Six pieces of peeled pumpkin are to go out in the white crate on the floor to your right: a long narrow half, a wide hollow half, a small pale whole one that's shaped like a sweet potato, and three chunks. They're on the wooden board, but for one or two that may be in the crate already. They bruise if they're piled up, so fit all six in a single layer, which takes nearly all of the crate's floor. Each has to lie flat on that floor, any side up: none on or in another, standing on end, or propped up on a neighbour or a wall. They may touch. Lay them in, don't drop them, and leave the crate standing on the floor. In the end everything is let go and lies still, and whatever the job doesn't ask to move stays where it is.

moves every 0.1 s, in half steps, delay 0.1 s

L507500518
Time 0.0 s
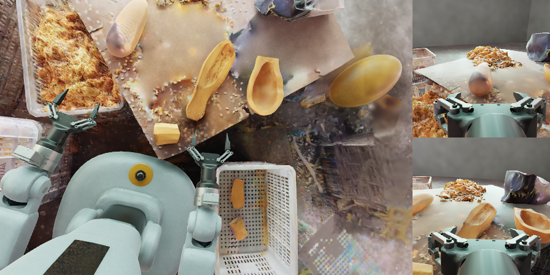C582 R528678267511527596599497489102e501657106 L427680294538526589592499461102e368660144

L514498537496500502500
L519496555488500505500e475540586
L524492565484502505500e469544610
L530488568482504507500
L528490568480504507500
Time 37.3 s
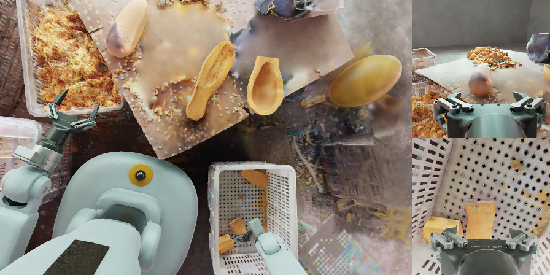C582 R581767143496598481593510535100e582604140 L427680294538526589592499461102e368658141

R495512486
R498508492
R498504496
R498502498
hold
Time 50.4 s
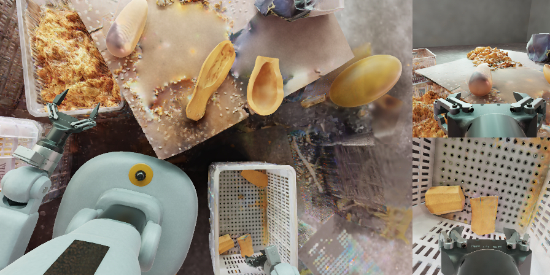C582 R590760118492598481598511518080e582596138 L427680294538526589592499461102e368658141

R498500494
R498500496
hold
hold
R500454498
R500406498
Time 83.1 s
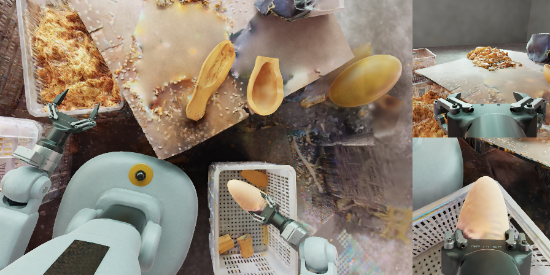C582 R571711200458582538557492582066e565598106 L427680294538526589592499461102e368658141

R501490514
R498494508
R498494508
R498496506
hold
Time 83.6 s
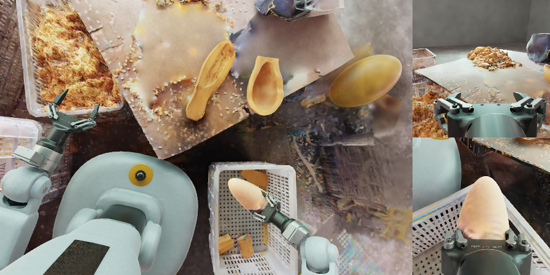C582 R571710201458582539557490582066e566598107 L427680294538526589592499461102e368658141

hold
hold
R503518490
R507536482
R510556469
R512566465
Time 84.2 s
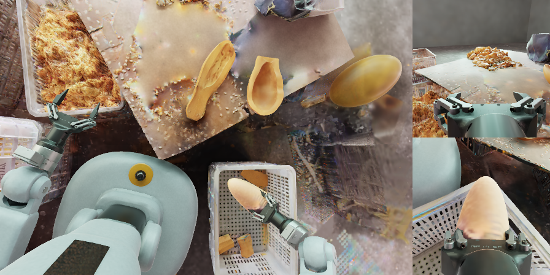C582 R572715199457581540557490582066e568597110 L427680294538526589592499461102e368658141

R510570469
R511574475e537490554
R507566482498502500490e542488564
R503560484
R499548486
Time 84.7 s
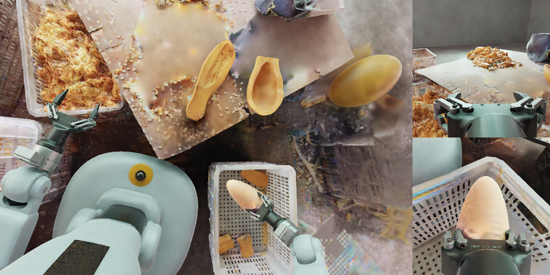C582 R573731196458581542559489580066e575597120 L427680294538526589592499461102e368658141

R499540490
R500532498
R500528500
R500526504e474556460
R502526508e467566452
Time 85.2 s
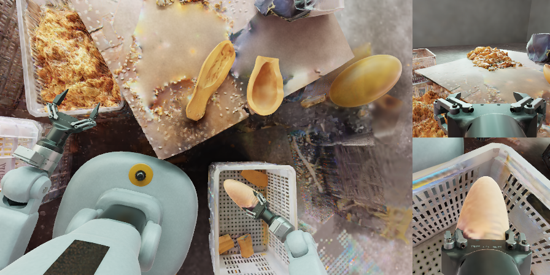C582 R572739195457582539557491582066e577602126 L427680294538526589592499461102e368658141

R503528516
R505530524502502498490
R499544522e461586478
R495558520e449604481
R496564528502506500490
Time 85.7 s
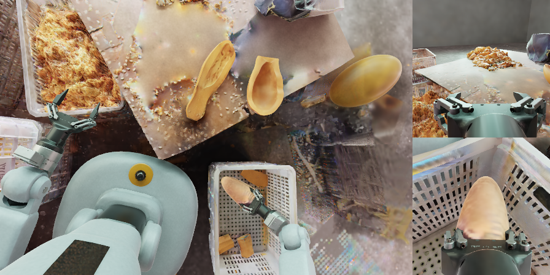C582 R571750197457582538557492582066e568620120 L427680294538526589592499461102e368658141

R500562536
R500566528e453594521
R495570518e445598523
R499568516
R507562516
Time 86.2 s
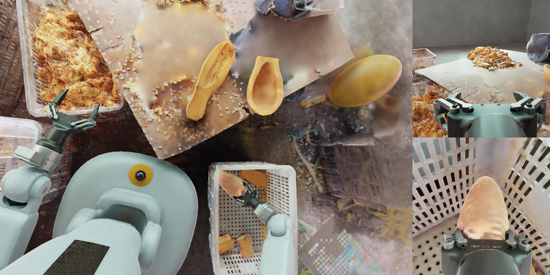C582 R569766202458581540559491580066e557642123 L427680294538526589592499461102e368658141

R507540510e468552528
R500538502e461552524
R502538506
R506536508
R506520506
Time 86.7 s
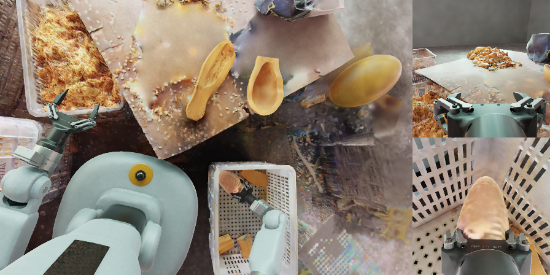C582 R570777203459581541559490580066e550653130 L427680294538526589592499461102e368658141

R500518502e477526521
R500522500e475530524
R500520504
R504514506
R504510504
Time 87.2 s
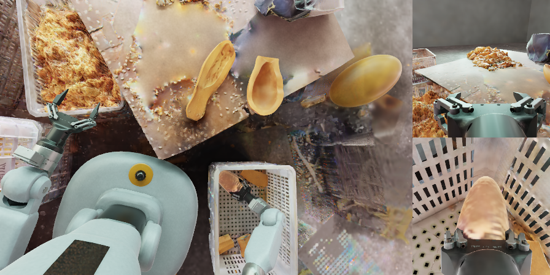C582 R570781204459581541560490580066e547658135 L427680294538526589592499461102e368658141

R500512500
R498516498
R498518498e491514521
R500512500e491512515
R502504502
